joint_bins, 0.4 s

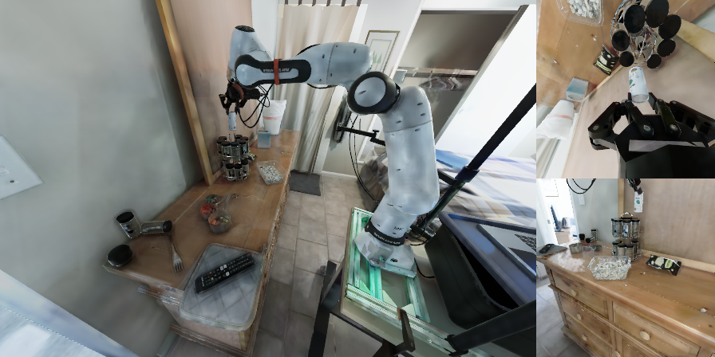R joints -15 29 18 -63 -25 117 37, 806 -86 647, 44 -23 -87, 50 87 3, 40. Camera 234 598 801, 38 -75 -54, -88 -47 4

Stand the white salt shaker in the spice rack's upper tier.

132 134 127 134 124 129 128 0
